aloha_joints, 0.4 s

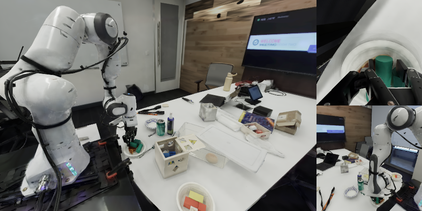R joints 38 42 -2 -146 37 179 52, 308 157 33, -11 -8 -99, 80 58 -14, 43. Camera 126 -511 649, 46 77 -44, 86 -52 0
[0.669, 0.725, -0.033, -2.547, 0.652, 3.124, 0.915, 0.49]

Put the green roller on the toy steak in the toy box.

[0.669, 0.716, -0.035, -2.555, 0.651, 3.120, 0.914, 0.49]
